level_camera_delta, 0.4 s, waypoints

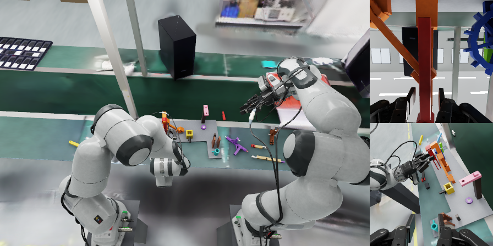R 313 831 597, -74 66 -11, 22 39 89, 38. L -94 1016 614, -5 -1 100, -100 -2 -5, 39. Camera 1185, 2 85 53, 100 -2 0

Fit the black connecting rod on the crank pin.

R506576575465536453500 L501497447495488505501
